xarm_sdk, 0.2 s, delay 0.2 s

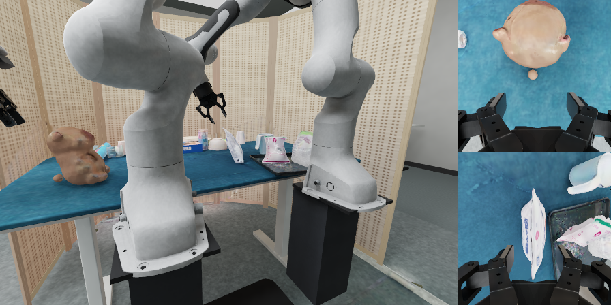R 442 -53 201, -14 -48 -87, -26 -83 50, 50. L 336 596 203, 6 -42 -90, -99 -14 0, 70. Camera -437 277 251, 89 -39 -22, -40 -92 1
right.set_servo_cartesian([442.2, -53.4, 200.8, 150.1, -0.2, -17.2])
right.set_gripper_position(498)
left.set_servo_cartesian([336.3, 595.6, 203.5, -179.9, -25.2, -81.9])
left.set_gripper_position(699)

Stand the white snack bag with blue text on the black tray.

right.set_servo_cartesian([434.3, -79.6, 155.0, 150.1, -0.2, -17.3])
right.set_gripper_position(500)
left.set_servo_cartesian([336.1, 595.4, 203.8, -179.9, -25.2, -81.9])
left.set_gripper_position(700)
